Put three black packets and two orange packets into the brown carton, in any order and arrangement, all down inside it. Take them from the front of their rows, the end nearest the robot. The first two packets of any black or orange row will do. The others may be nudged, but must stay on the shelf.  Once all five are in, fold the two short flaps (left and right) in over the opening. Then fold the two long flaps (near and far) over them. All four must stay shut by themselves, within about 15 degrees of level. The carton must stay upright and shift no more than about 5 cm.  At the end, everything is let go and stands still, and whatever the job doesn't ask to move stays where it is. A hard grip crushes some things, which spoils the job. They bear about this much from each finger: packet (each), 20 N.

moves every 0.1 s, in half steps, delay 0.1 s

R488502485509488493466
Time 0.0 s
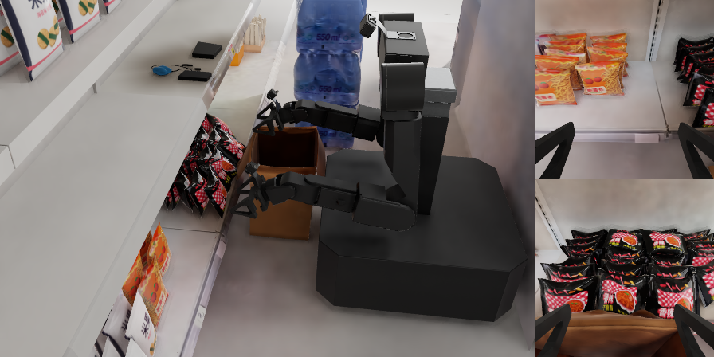C534 R488750700407536510511501599099e608748698 L476754588409541511513501599100e594748563

R474502473519478488465 L500496498
R462496469523472489478 L500494498
R457494475523472491500 L500496498
R460500475525472487500
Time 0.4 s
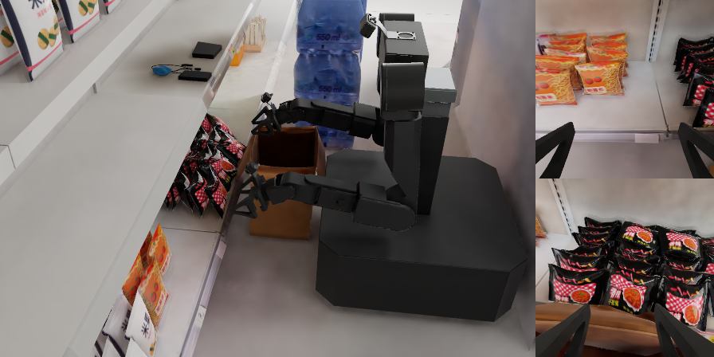C534 R484751693410544499493489599063e602747703 L476754588409541511513501599100e594748563

R462506473526472485500
R460500473525474489500
R460502473525474487500
R462506475524472485500
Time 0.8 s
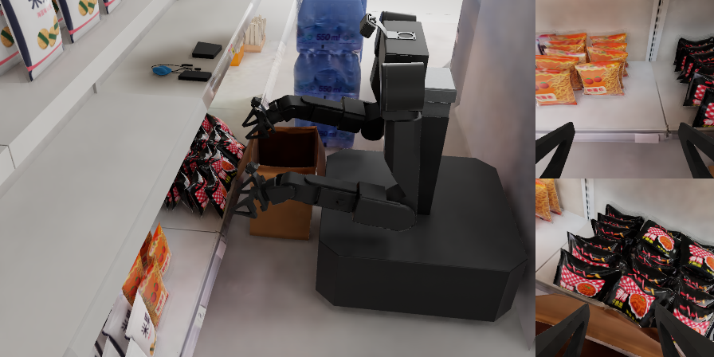C534 R479752686416553490475478594063e593745710 L476754588409541511513501599100e594748563

R461504477525472487500
R461502479523474487500
R462504475523474487500
R460504475525474487500
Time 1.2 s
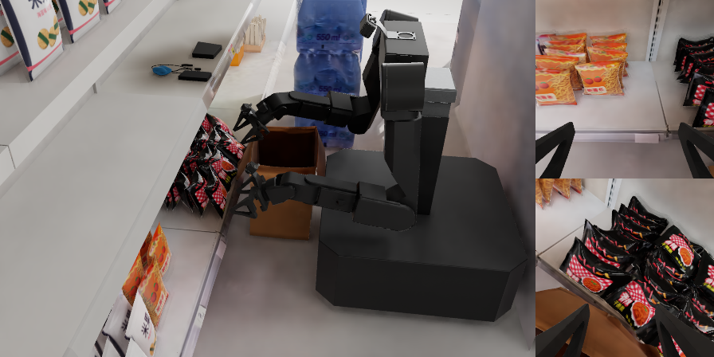C534 R472753678426565482452467581063e578740715 L476754588409541511513501599100e594748563

R461506477524474485500
R461504479522474485500
R461506481522474485500
R463508480524474485500
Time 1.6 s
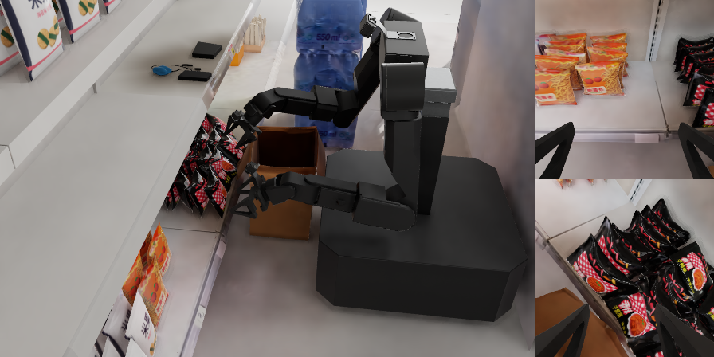C534 R467754672435573479436462567063e566734717 L476754588409541511513501599100e594748563

R463506477524474485500
R462506473522474485500
R462508469520474485500
R466520470520474485500
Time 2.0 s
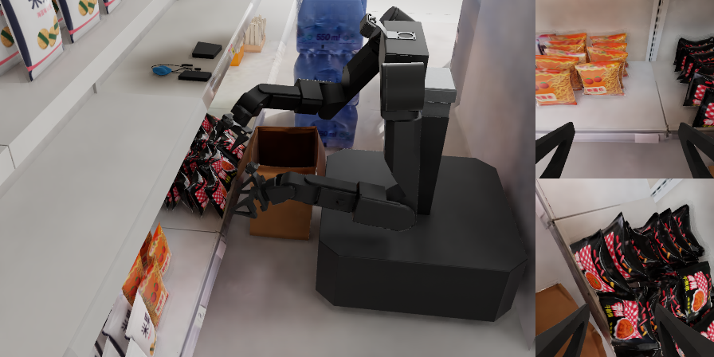C534 R460756667449584481419460544063e550725716 L476754588409541511513501599100e594748563

R471532478520476485500
R476550487522476485500
R480560488520476483500
R485566496520480483500
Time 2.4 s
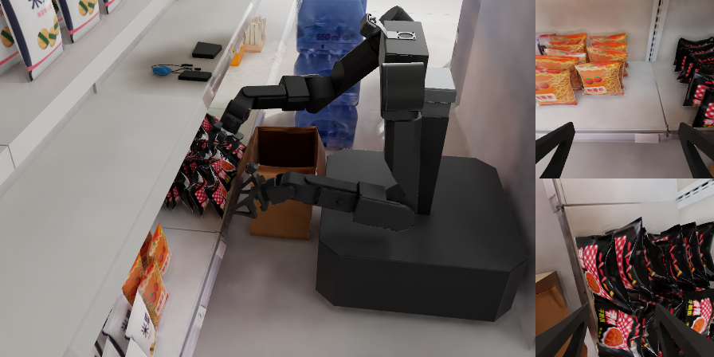C534 R456765663460590484410464523063e539717712 L476754588409541511513501599100e594748563

R486560502519484488500
R492552503515486490500
R495530505509492493500
R495522505507494495500
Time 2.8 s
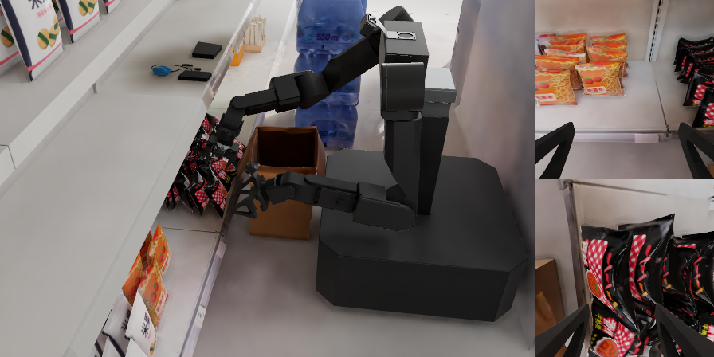C534 R455774662467594488406468512063e532712708 L476754588409541511513501599100e594748563

R490518501508494497500
R492520499509494495500
R492514497508492497500
R492510501506494497500
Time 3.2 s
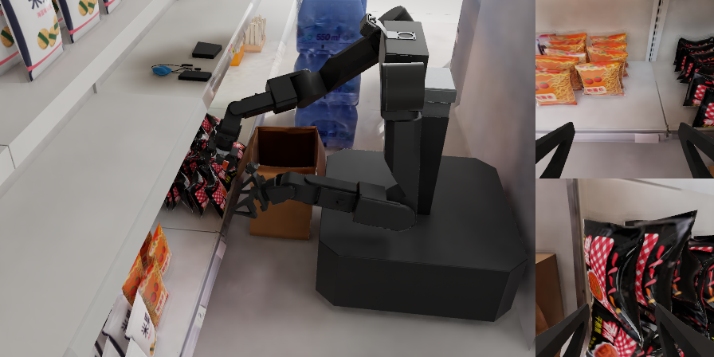C534 R455780662470595490405471506063e529709705 L476754588409541511513501599100e594748563

R493510507506496497500
R493510505506496497500
R492508501506496497500
R492504499506496499500
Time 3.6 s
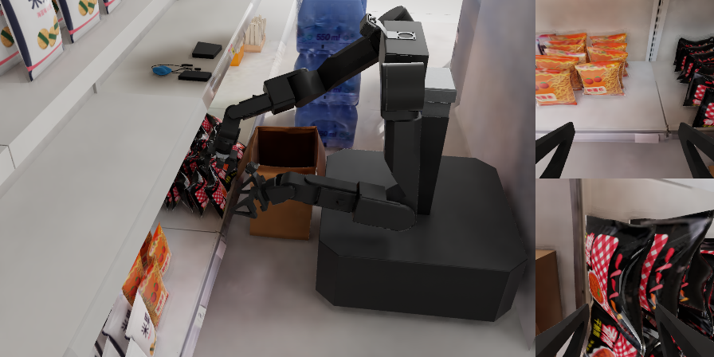C534 R455783663473596491404473503063e527707703 L476754588409541511513501599100e594748563

R492500501
R492496503
R492494503
R492492501
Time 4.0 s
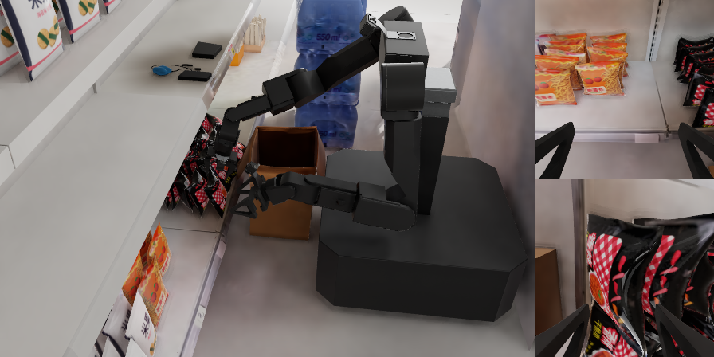C534 R455784663473596492404473502063e526707701 L476754588409541511513501599100e594748563

R492490501
R492490499
R492492499
R496496499
hold
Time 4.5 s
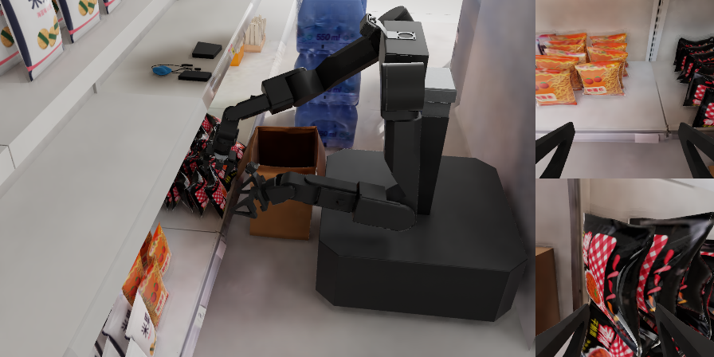C534 R453783662472596493404472501063e525706701 L476754588409541511513501599100e594748563

hold
hold
R500516502
R500532502
R502540504501502496500
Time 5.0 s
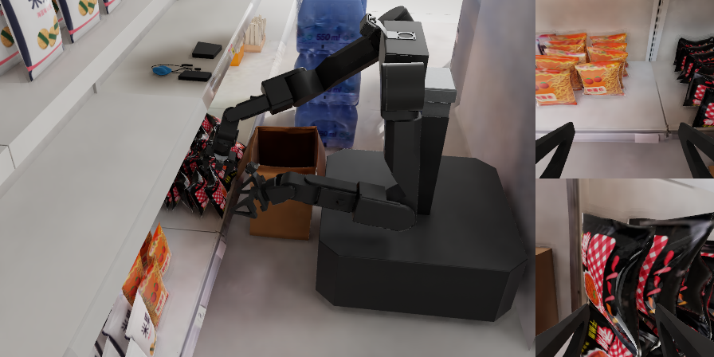C534 R453785663472596492404472501063e525706700 L476754588409541511513501599100e594748563

R501538504
R499536506
R501538508501502496500
R505526507
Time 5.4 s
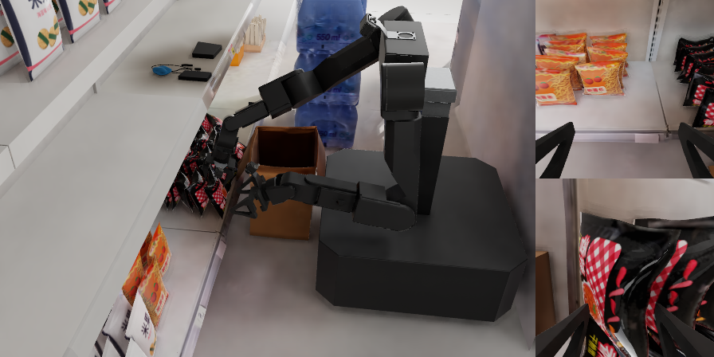C534 R453793662472596491404472501063e523704693 L476754588409541511513501599100e594748563

R513520510505504493500
R521522507501502494500
R525524507501502494500
R521526505
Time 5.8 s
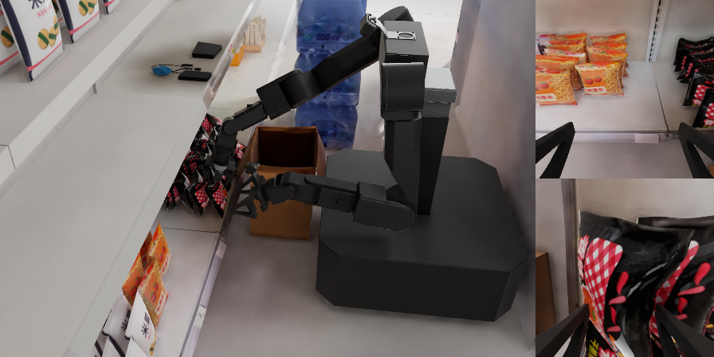C534 R453794662474596493403474501063e521702689 L476754588409541511513501599100e594748563

R520532501498502498500e508514499
R523536503498502500500
R524538501
R528540498498500498500
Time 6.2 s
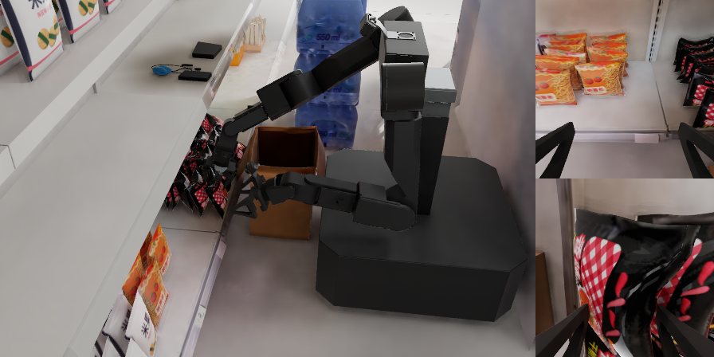C534 R452795663472596493404472502063e521703689 L476754588409541511513501599100e594748563

R531538504
R533536504
R532536500499500494500
R533536502499500494500
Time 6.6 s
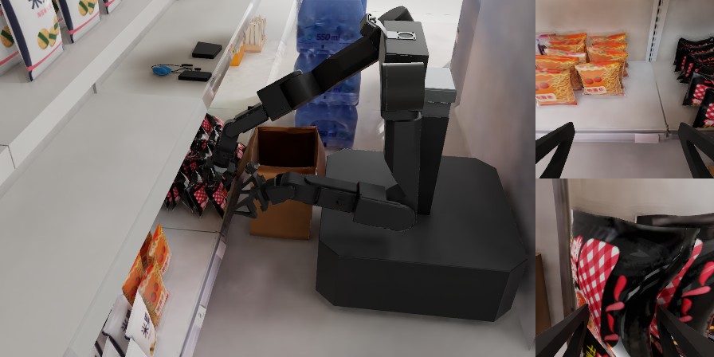C534 R452795662470595493405470502063e522703689 L476754588409541511513501599100e594748563

R533536502499500494500
R533536502499500494500
R533536502499500494500
R533536502499500492500
R534536502499500492495
R533534506501502492495
R533534504501502492495
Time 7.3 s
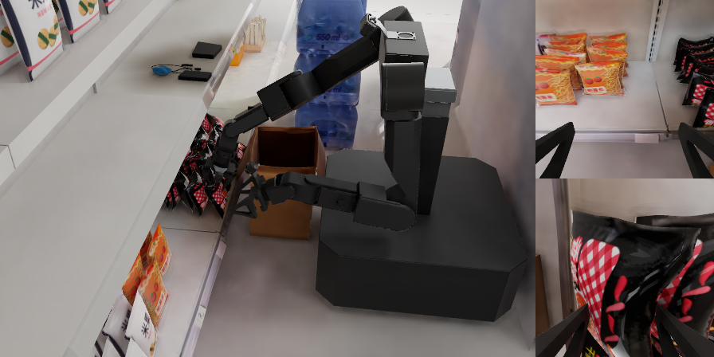C534 R452795662470595492405470502059e522703689 L476754588409541511513501599100e594748563

R533532504501502492495
R533532504501502492495
R529530504501502492495
R529528504499502492495
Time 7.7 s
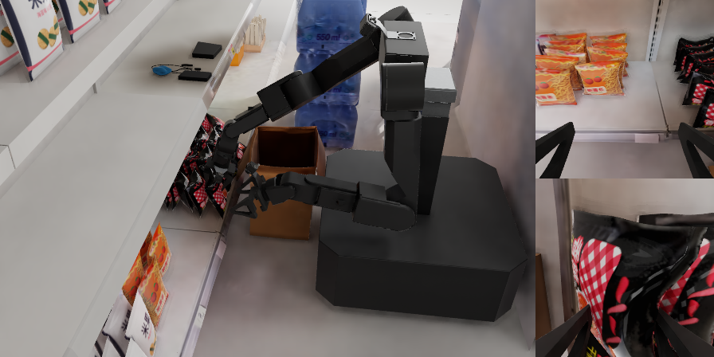C534 R452796663470595492405470502056e522703689 L476754588409541511513501599100e594748563

R531526504501502490495
R531524504501500490495
R529522504501500490507
R529520504501502490500
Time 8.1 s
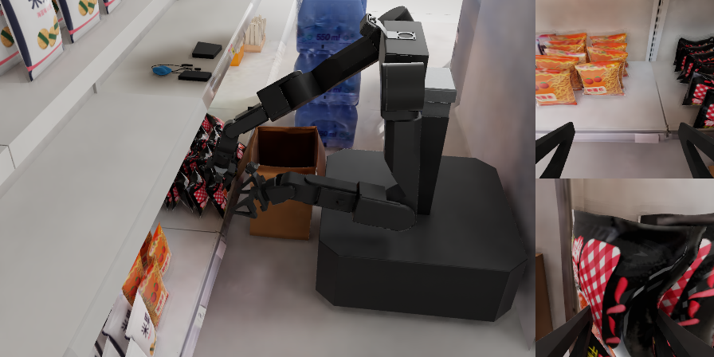C534 R453796662471596493404471502054e521703688 L476754588409541511513501599100e594748563

R529516504500502488500
R525512505499500490500
R519508506499502492500
R514504502499502492500
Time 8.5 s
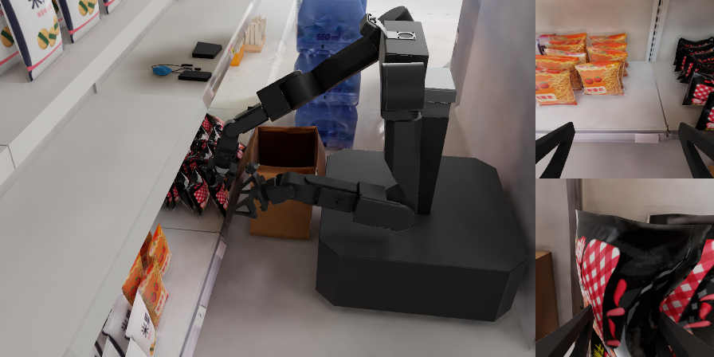C534 R455796662475597493403475501053e521703688 L476754588409541511513501599100e594748563

R512500498497502492500
R507496505499502494500
R500490502
R496484501498502496507
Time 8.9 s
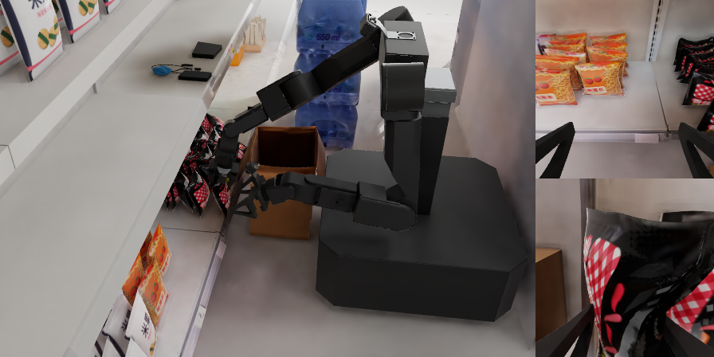C534 R458797663480598494402480501052e521703688 L476754588409541511513501599100e594748563

R492480497e492486501
R490476501498502498500
R485472508502498500507
R480468503
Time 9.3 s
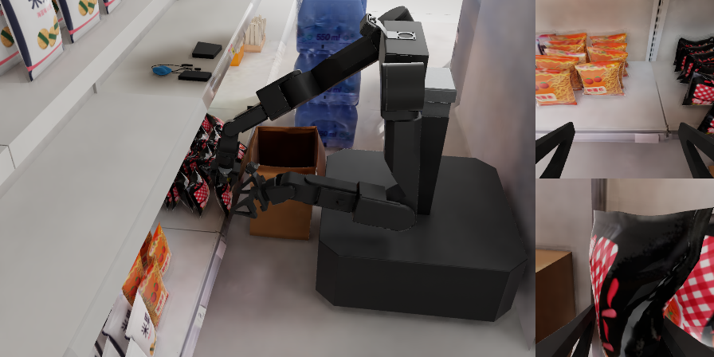C534 R460796662485599493401486502049e521702688 L476754588409541511513501599100e594748563

R478466503500500502500
R480470501498500502507
R478474501
R482482498
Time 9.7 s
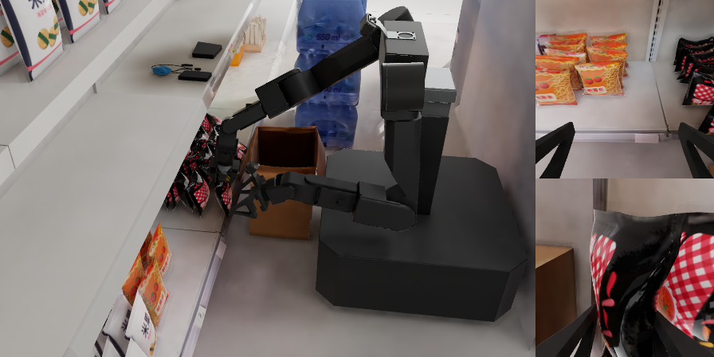C534 R459794663486599494401486501046e520701688 L476754588409541511513501599100e594748563

R484484500497500504507
R486484504
R486484500
R488488498e498494500
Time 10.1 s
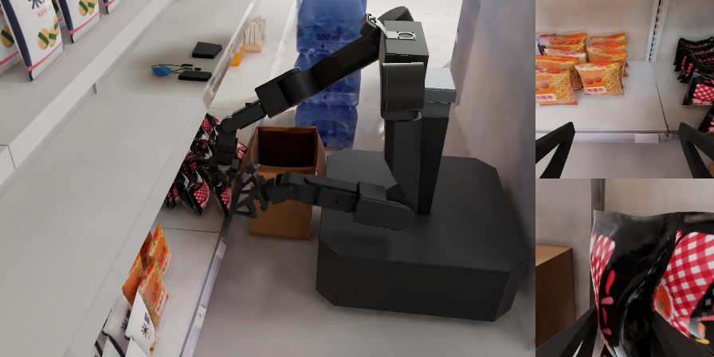C534 R459794663486599494401486501044e520700688 L476754588409541511513501599100e594748563

R490490501498502502507
R491492507
R495496507
R498500502502500500507
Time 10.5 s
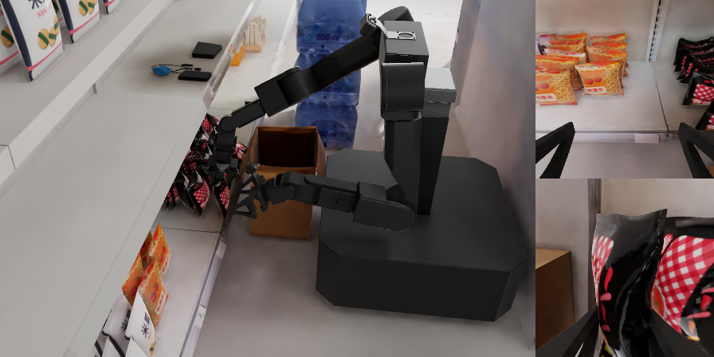C534 R458792662485599492401485502042e520699689 L476754588409541511513501599100e594748563

hold
hold
R500482500500500500506
R500464498
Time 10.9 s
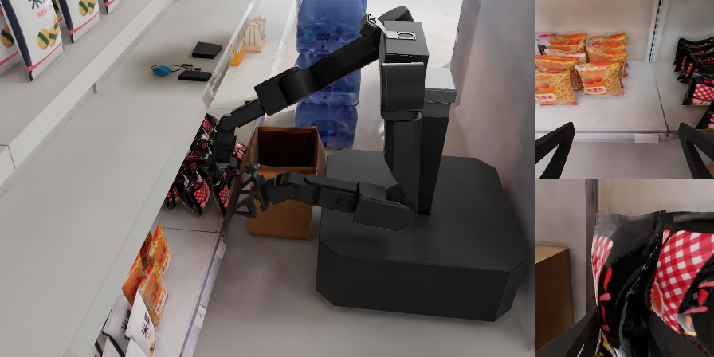C534 R458791664486599496401486502039e520699691 L476754588409541511513501599100e594748563

R497440492495500505500
R505434493495500509506
R511416491494498517500
R521408493497500521500
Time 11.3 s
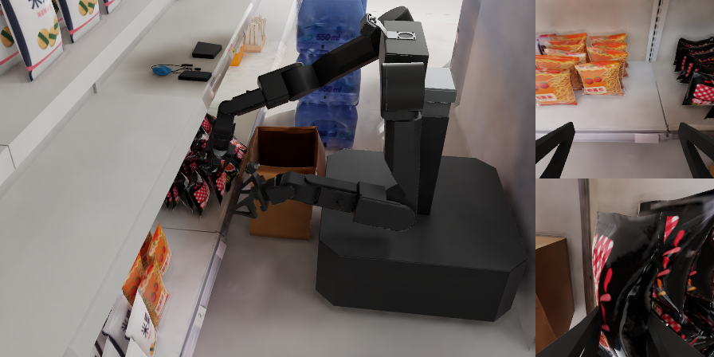C534 R456776667480598499402480505036e525703704 L476754588409541511513501599100e594748563

R521396491495500525500
R517386492495500525500
R526390501496498519500
R538398511495500511500
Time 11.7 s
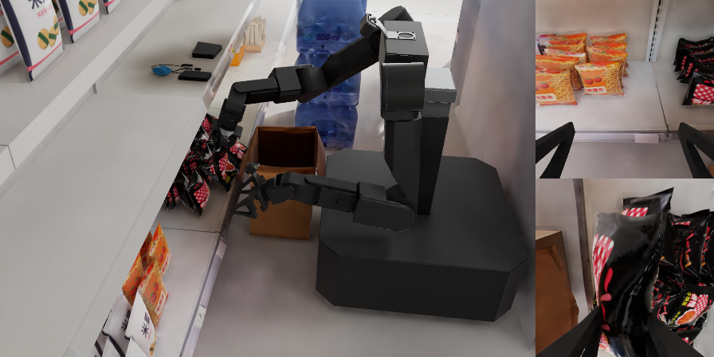C534 R460755669468595501406468507036e534709716 L476754588409541511513501599100e594748563

R556416527496502501500
R567428534497500494500
R571454533499500492500e520440590
R569474538507498493500e514418595
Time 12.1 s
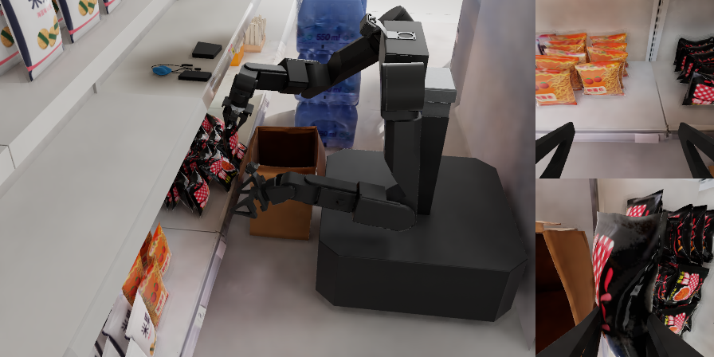C534 R473742675474596498404474512036e539706727 L476754588409541511513501599100e594748563

R558472531508496497500
R563480516501496496500
R574496511499496490500e523454552
R577500522503498490500e527450553
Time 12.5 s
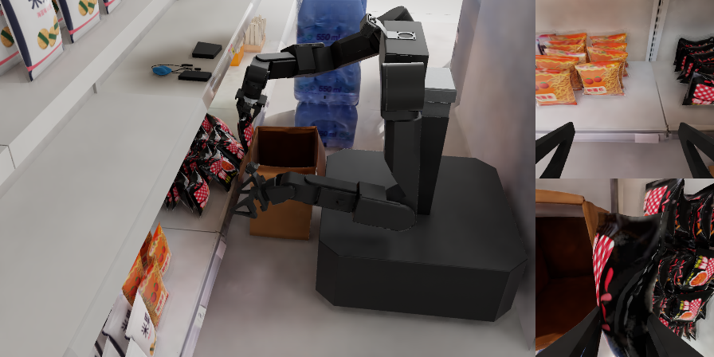C534 R485739681480598500403480512036e542695741 L476754588409541511513501599100e594748563

R543492519504498498500
R547498508501496496500
R563504506499498490500e522472529
R576510514498498488500e529462539
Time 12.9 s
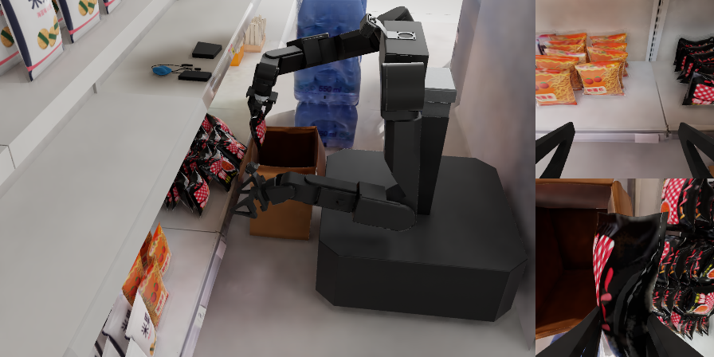C534 R493738684483599501402483513036e546689747 L476754588409541511513501599100e594748563

R556532525503498494500
R535550508499498496500
R530554498499498494500e502498504
R530572494499498492500e496500497
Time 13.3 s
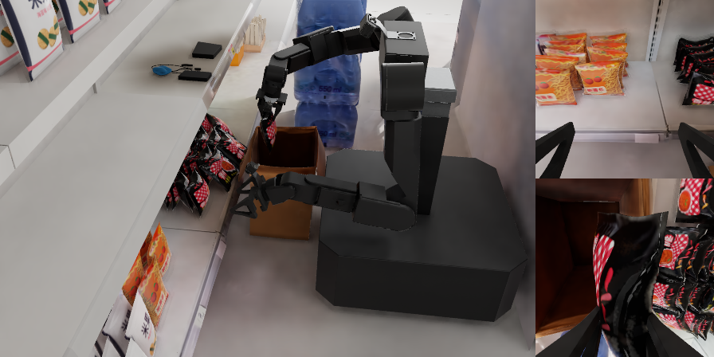C534 R502745687487599500402488514036e550686752 L476754588409541511513501599100e594748563

R513574506
R503572506
R506556503
R518570496501500492500
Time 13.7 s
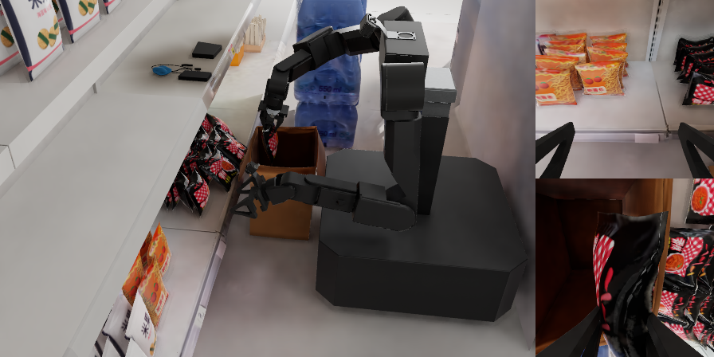C534 R503756690486599503402486513036e550687751 L476754588409541511513501599100e594748563

R509576489e487524479
R513592488499500492500e489532475
R516566496501500492500
R511564495499502494500
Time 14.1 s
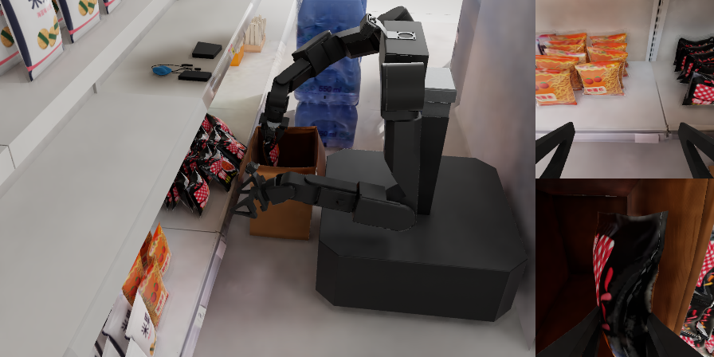C534 R502766689487599503402486512036e549691748 L476754588409541511513501599100e594748563

R507574493
R515592492499500494500
R521568491499500492500
R515564494499500494500
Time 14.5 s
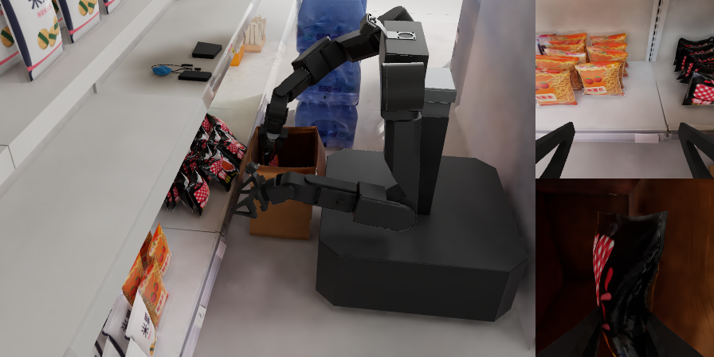C534 R502777689486599502402486512036e548696745 L476754588409541511513501599100e594748563

R507572493
R515592492501502494500
R523572493501502492500
R518568496501500494500
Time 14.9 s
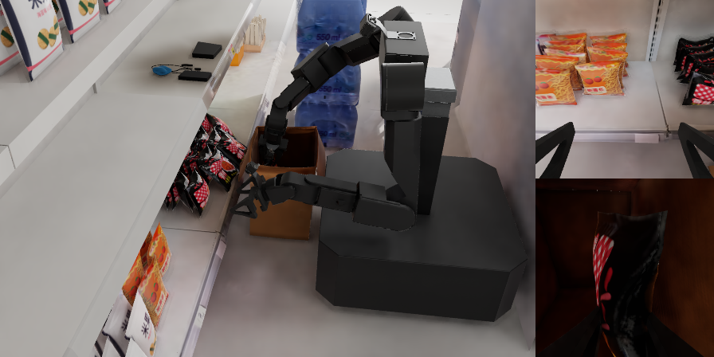C534 R503790689487599502402487513036e547701741 L476754588409541511513501599100e594748563

R507574495
R515590492
R525568491499500492500
R522568497501502494500e506540471
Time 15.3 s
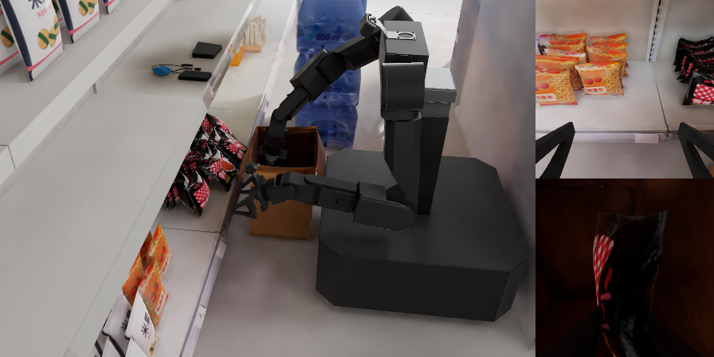C534 R502800689486599502402486512036e546706737 L476754588409541511513501599100e594748563

R510574499e504542465
R517586490497504494500
R521564489499500494500
R514552498
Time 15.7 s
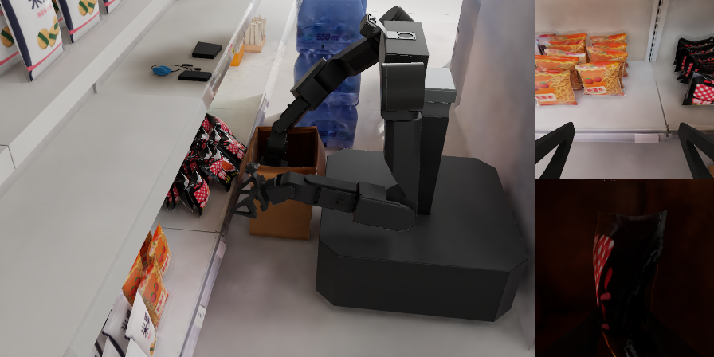C534 R502811688487599501402487512036e546711731 L476754588409541511513501599100e594748563

R514550498
R519552493
R523548491
R521542493
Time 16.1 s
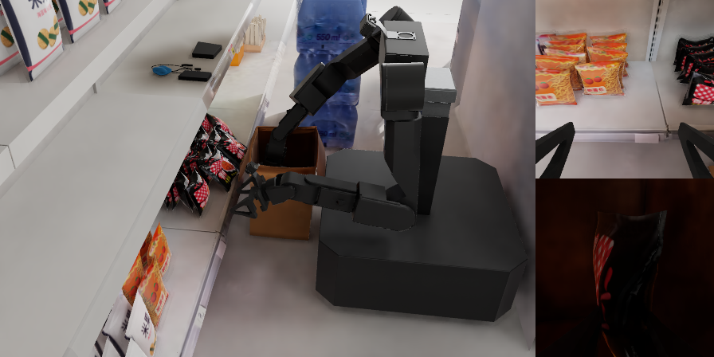C534 R501817689486599502402486512036e545714727 L476754588409541511513501599100e594748563

R517534494
R519532492
R521532489
R523532489
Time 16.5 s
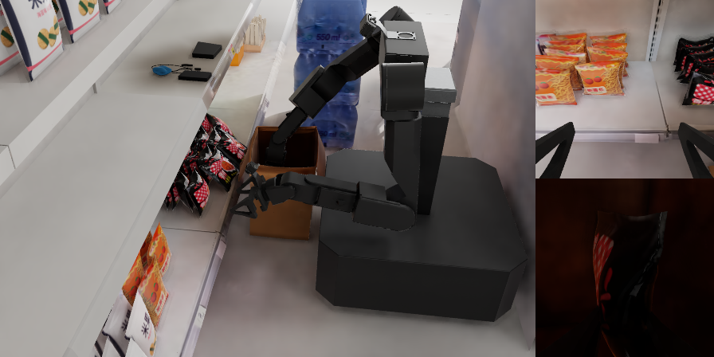C534 R501821690486599503402486513036e544715724 L476754588409541511513501599100e594748563

R525534487
R524528485
R524522485
R526520485499500494506
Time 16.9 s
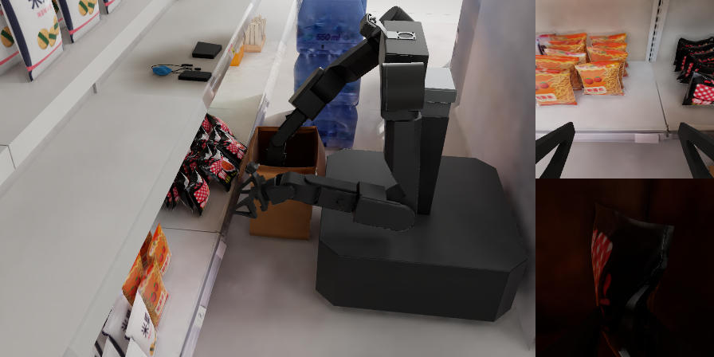C534 R500823690486599503402486513036e544716722 L476754588409541511513501599100e594748563

R526520485
R524518485
R524518485
R524518485
R524518485
R524516485498498496522
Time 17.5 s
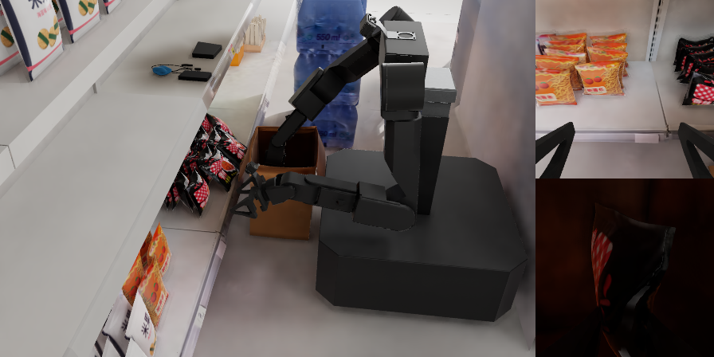C534 R500823690486599504402486513035e544716722 L476754588409541511513501599100e594748563

R524514485498498496522
R525508487498498496514
R513496492
R505464495
